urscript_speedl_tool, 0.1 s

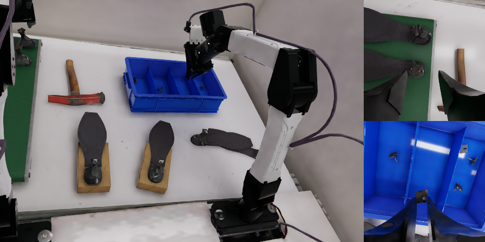R 214 585 811, -22 85 48, 87 -6 49, 15. L -317 534 778, -13 67 73, 94 -15 31, 46. Camera 715, 22 69 69, 95 -30 0

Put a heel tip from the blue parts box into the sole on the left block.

speedl(in_tool([-0.034, -0.075, -0.041, 0.03, 0.07, -0.05]), a=5) # right
rq_move(255) # right
speedl(in_tool([0.000, 0.000, 0.000, 0.00, 0.00, 0.00]), a=5) # left
rq_move(121) # left
